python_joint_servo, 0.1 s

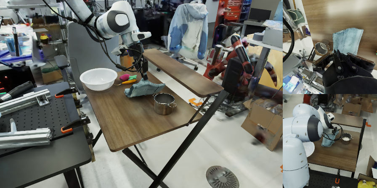R joints 22 36 -19 -108 -24 150 26, 668 -3 130, 18 -37 -91, 2 93 -37, 9. Camera 324 -695 520, 36 77 -53, 90 -43 0
arm.servo_j([0.385, 0.632, -0.330, -1.888, -0.412, 2.612, 0.460])
arm.gripper.move(0.009)

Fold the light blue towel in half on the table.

arm.servo_j([0.572, 0.724, -0.466, -1.814, -0.577, 2.480, 0.659])
arm.gripper.move(0.000)
